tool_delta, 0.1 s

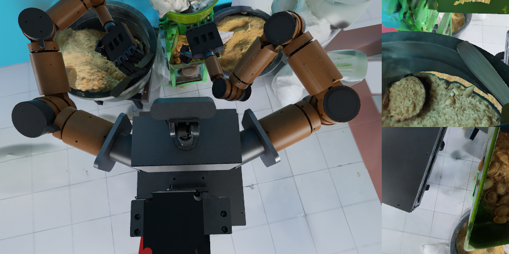R -3 923 600, -11 99 1, -35 -3 -93, 32, tips -96 -78 145, -92 -109 148, -67 -125 145, -37 -90 43, -19 -109 35. L -278 963 539, 24 97 7, 86 -18 -47, 59, tips -94 72 151, -109 132 153, -85 151 152, -37 91 42, -18 109 35. Camera 1591, -1 97 25, 100 1 0

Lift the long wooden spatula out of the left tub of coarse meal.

R500500500500500500499t500500501i500500500m500500500r500500500 L499499502500500500499t500499500i499501500m500500500r500500500l500500499
